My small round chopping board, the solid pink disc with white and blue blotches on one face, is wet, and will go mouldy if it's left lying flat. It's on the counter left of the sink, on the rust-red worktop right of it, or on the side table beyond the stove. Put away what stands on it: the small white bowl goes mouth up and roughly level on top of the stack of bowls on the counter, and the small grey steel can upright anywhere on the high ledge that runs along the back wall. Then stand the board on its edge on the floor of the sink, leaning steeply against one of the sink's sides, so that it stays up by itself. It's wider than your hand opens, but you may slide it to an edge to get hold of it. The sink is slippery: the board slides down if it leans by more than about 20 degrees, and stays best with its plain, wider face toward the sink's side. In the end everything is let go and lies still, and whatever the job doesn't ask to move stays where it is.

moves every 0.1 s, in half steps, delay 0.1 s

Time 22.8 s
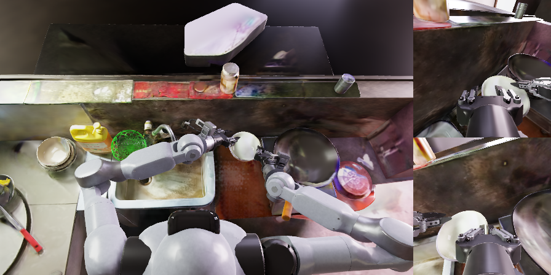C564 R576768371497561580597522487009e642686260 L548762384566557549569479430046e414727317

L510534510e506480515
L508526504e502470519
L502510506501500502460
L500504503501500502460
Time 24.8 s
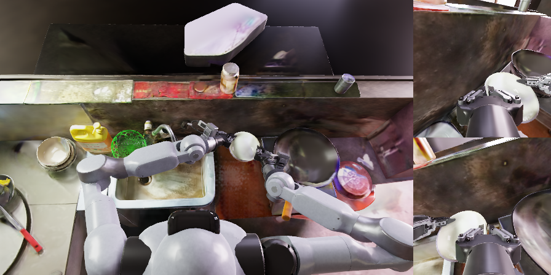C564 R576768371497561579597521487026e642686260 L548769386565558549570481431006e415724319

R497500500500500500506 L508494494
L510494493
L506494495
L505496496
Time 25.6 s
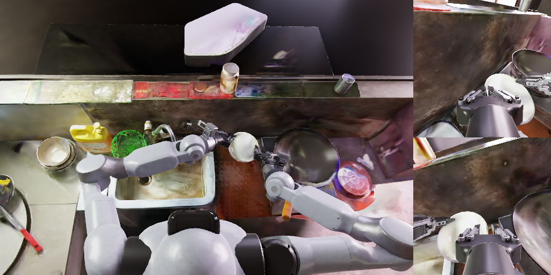C564 R575767371497561579597521487031e642687258 L549768385566557549569480430006e414723319

R509456496 Le495468514
R527448490505504506508 L492502493e486466511
R544448482506506511508 L479506486
R573458471505508516509 L462514463502498499495
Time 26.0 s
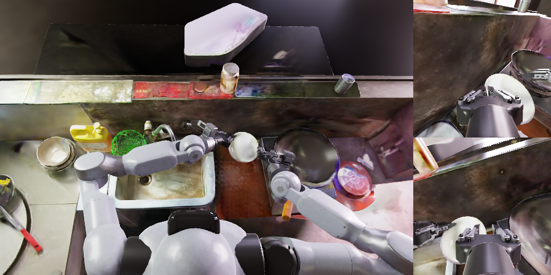C564 R581759368496560580596525486037e641689244 L548767384566557549569480430006e411721319

R590464467506510521505 L452516446
R614476462507516522506 L433526420499498498495
R623480461508516524505 L423524407
R628490454505520524507 L416528398500500497495
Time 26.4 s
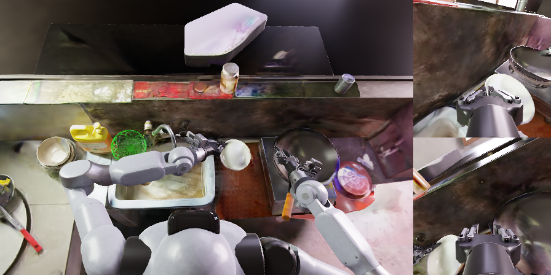C564 R599753360491555583589542481044e633695216 L535771371566555551570480431006e398721309

R631494452506522521505e438528404 L416524398502498496495
R625500449507522520508e440526420 L415526396
R626502448509526518506 L416526398498500497495
R623508443508528514509 L407520412496498495495e421470384
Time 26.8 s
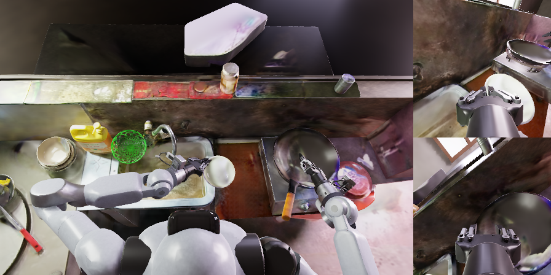C564 R626753349498550587576557469054e620700196 L514775351567552553570481431006e379716287

R621512442507530512506 L400520423492496496495e428456377
R619514439508530514509 L388510447492494496495
R618514437508530514506 L381504461493494498495
R614526442508528514508 L374504475492492499495
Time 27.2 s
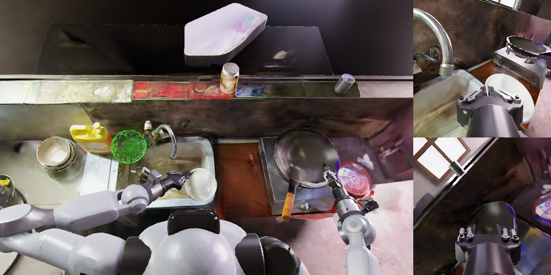C564 R647755338510546588564565459063e613702189 L494776341566553553571477433006e368704266

R606534448509526516505 L372504476489492498495
R595552454512526519505 L367502482489490498495
R587564460514526519500 L365504486490488497495
R575582467516522521500 L366502488492488499495
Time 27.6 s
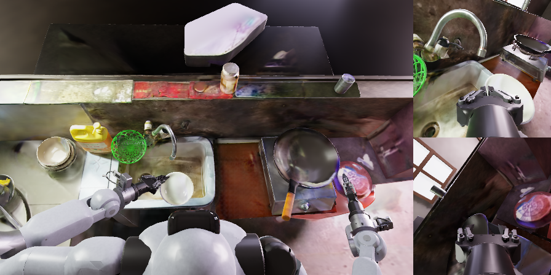C564 R665764330520539590547576456069e609709188 L468775337565555552573472438006e364685246

R568592471518520521500 L364504485490488500495
R566600471517520522500 L362498493493486500495e516420451
R566602471517520522500 L362496499496484501495e519424466
R567600473517520522500 L361494501497480502495
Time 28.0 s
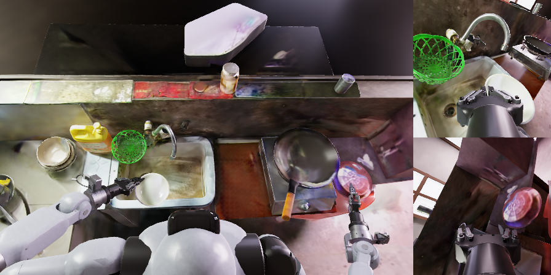C564 R679784325527529592527589464069e608723194 L438774334560558555578469446006e367669232

R566602471517520522500 L360490507498476504495
R564600472518520521505 L363484510499474506495
R564602472517522522505 L364482512502472506495
R562596476516520521500 L362480513504472505495e519458486
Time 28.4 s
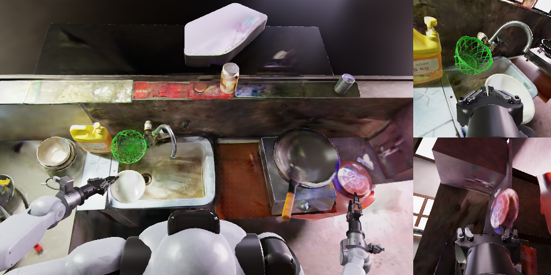C564 R690801322534522591510596473073e607736203 L415772336550560563587472459006e370660228

R557590480519518518500 L361482511502472506495e517462492
R546574485516516515500 L360486513500472507495
R537562490514514512500 L362484516504472505495
R526538495510508507500 L360486520504472505495
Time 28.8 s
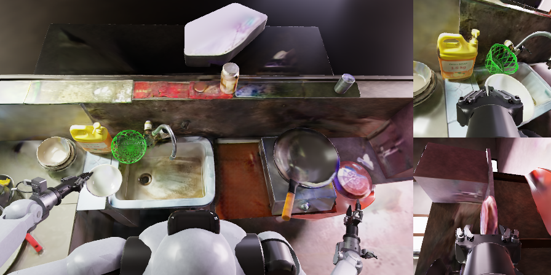C564 R699815320542514590497599486073e607747215 L388768339535561571594475475006e373655226

R515526496505506504500 L357488522504470505495
R509510498 L359490525505470504495e495504514
R502506499e511490502 L360492527505472504495e490508520
R500504497e515486496 L361494524505472504495
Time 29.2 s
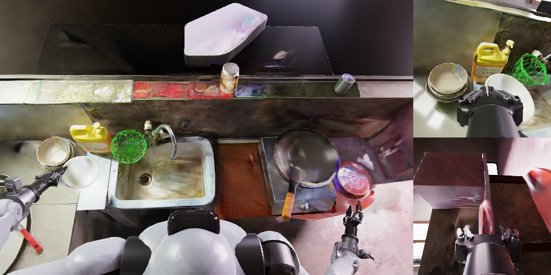C564 R701817320544512589495599489073e608749221 L358766345517559578598479495006e372657227

R498506497 L361492524505472504495
R498504494 L380494520505476504495
R501502494 L397490519505480504495
L428492511504484502495
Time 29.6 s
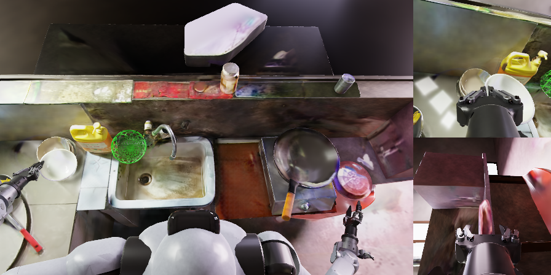C564 R701818320544513589495599488073e609748221 L339765349506558581598481507006e370660230

L449492508503488500495
L472496503502494499495
Re509492498 L486496501
Re509492498 L492496499
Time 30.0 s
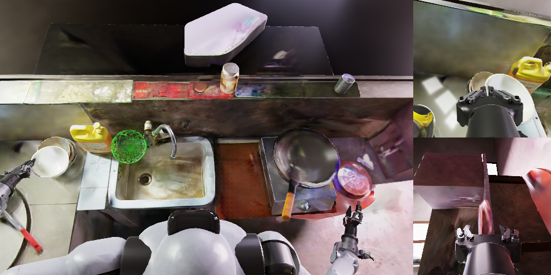C564 R701818320544513589494599489073e609748221 L333765350503558582598481510006e369662231

L492496499
L492496499
L492496499
L493498498
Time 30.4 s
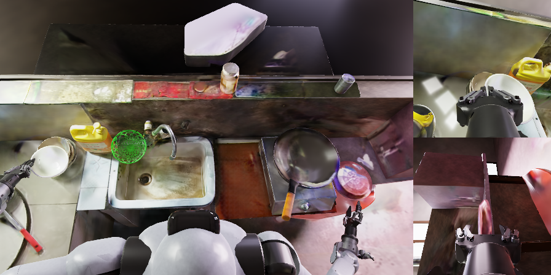C564 R701818320544513589495599488073e610747221 L333765350502557582597480511006e369662231

L496498498
hold
hold
hold
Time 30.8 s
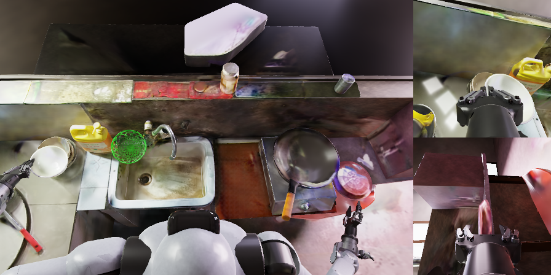C564 R701818320544513589495599488073e610747221 L332764350502557582597480511006e369663231

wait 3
L496502511
L490502520500500497495
L482504543501500492495
L471504559503500488495
R500500507 L464504569506500488495
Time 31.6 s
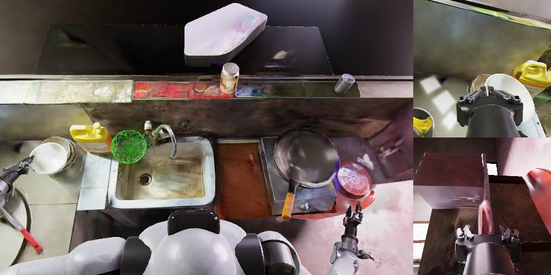C564 R701818320544513589495599488073e610747221 L330766357506556582596475511006e367669235

R502500516e513494510 L458508571506500488495
R505502534e515498524 L466524555504500492495
R506502548 L473536540502498496495
R508502554 L484548519
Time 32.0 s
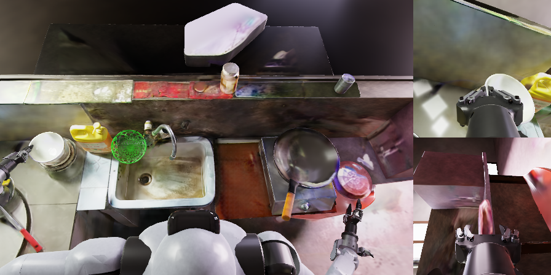C564 R702818325544513589495599488073e612747225 L323770368509554584594468510006e364681243

R511502554 L494550512
R509502553 L495548504
R510502550 L498542501
R506502538 L499526498
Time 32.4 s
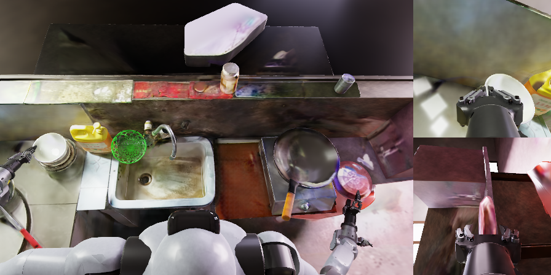C564 R704818335544513589495599488073e613749232 L323779370509553584594468510006e363687248

R505500526 L500516497
R502502513498500501460 L502508499500500500518
R500502507498498501460 L503506500500500500518
R498500504500498500460 L502508499497500500514
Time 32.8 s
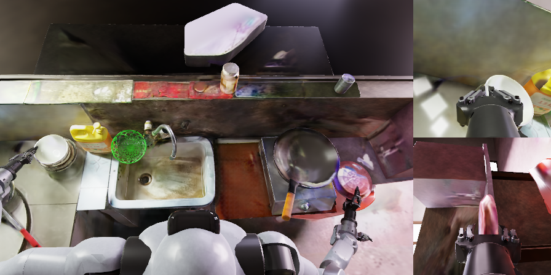C564 R704819338543514589494599487044e614750236 L322779370509553585594468510019e363689248

R501496504502500499460 L503510498
R501498504500500500463 L502508499
R498500501500500500464 L502506499
R498502501500500500464 L502504499
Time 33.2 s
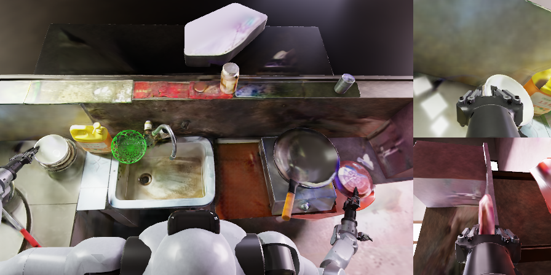C564 R705818339544513589495599488036e614750236 L322780370509553584594468510022e363689248

R498496501 L499494496
R498490501 L497484492
R497472500 L494464482500500500505
R497458500 L495448474502500499505
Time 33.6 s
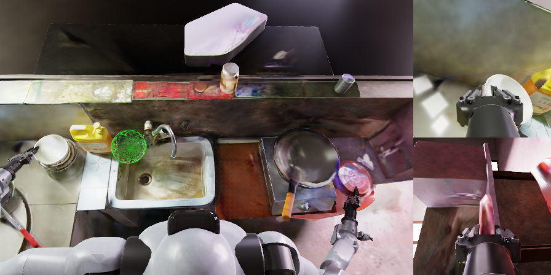C564 R705815339544514589495599487033e614748231 L322775368509554584594468511025e364684245

R498444501500500500466 L503446450502500499527
R500436503502498499469 L515454429500502500525
R500434507506498498469e513470468 L523466413497502500540
R505438514508500497469 L527470410497500500532e521406472
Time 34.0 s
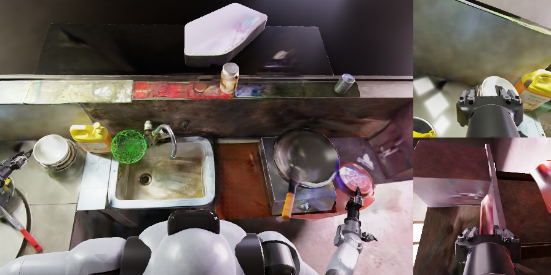C564 R704809337544516588493599485032e615744225 L323766356509553584594468510058e365673239

R502458513 L525482429497500500532e519426486
R502472509 L520494450497502500518
R508474507 L513498478499502498509
R506474508 L503500490
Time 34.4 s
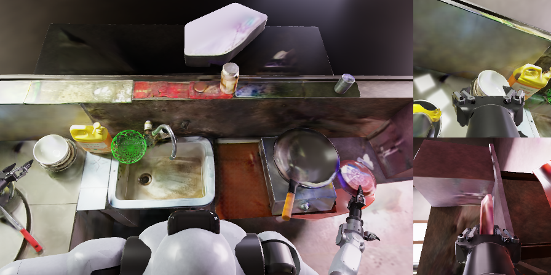C564 R704807337543516589494599485032e616742223 L326763346509553584594468510089e368662236

R506474508
R506474508
R505480506
R504488505
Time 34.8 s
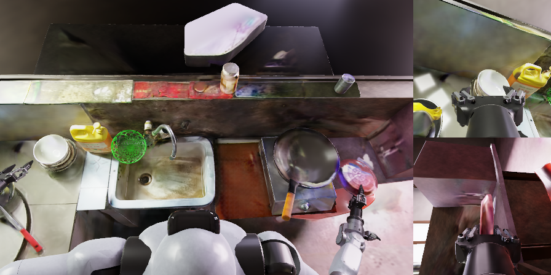C564 R704805338543514589495599487032e616742223 L326763345509554584594468510089e368662235

R502494503
R501496502
hold
hold
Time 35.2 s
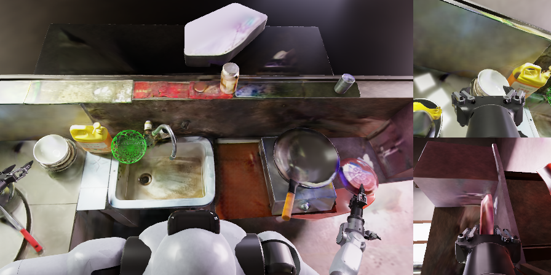C564 R704804339544514589495599487032e616742222 L326763345509554584594468510089e368661235

hold
R498488501501500502490
R500476503504500502490
R495450506510498503490
R492430509512496503490
R490402513518496504490
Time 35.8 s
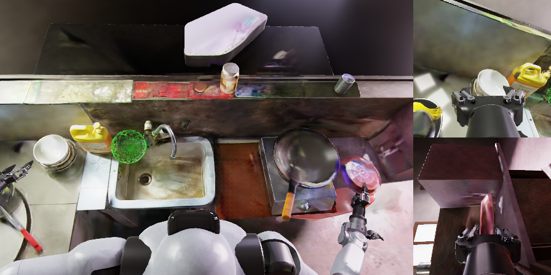C564 R704794339543508590493600494032e616740220 L326763345509554584594468510089e368661235

R488384514522494506490
R484374515524494505490
R481378514524494505490e484500475
R460394517517488502490e478504474
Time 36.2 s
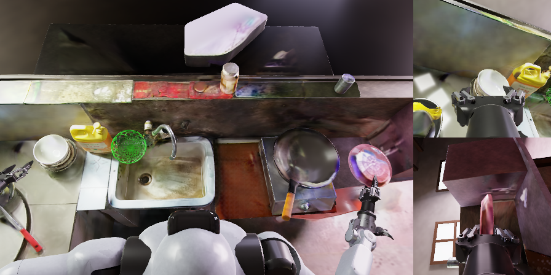C564 R702769343539495592489599511032e616736214 L326763345509554584594468510089e368661235

R446408518510486500490
R418428524501480494490
R396444528496474491490
R377464529489470488490
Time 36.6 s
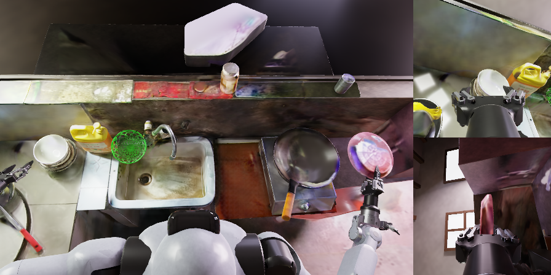C564 R684752348524492597491599510032e614732207 L326763345509554584594468510089e368661235

R372470529485468486490e499466468
R367470529485468486490e505462474
R369466528486468485490
R367470529486468485490
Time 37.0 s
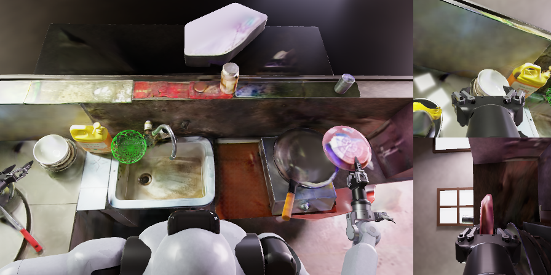C564 R661747353504500600499600500032e616725203 L326763345509554584594468510089e368661235

R367472529486468485490
R369480525486468485490e528442497
R368486521485470484490e532438503
R368502514485470484490
